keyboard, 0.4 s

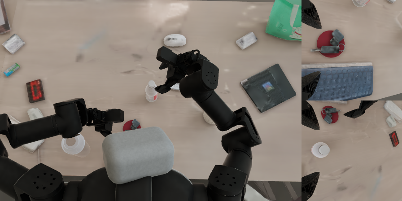R 27 1050 483, -55 82 12, 21 -1 98, 92. L -126 1202 298, 50 87 -1, -2 0 -100, 92. Camera 1274, 0 94 34, 100 0 0

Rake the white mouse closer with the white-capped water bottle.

R> d3 f9 s3 k1 q1 l3
